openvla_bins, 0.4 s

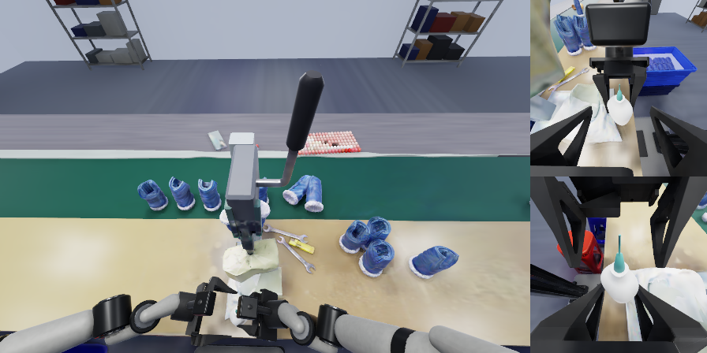R -60 371 546, -81 35 48, 6 -75 66, 44. L -89 344 515, 88 36 32, -7 76 -65, 89. Camera 739, -2 -65 -76

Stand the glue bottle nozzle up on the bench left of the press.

124 128 128 128 128 128 0 133 128 130 128 128 128 255
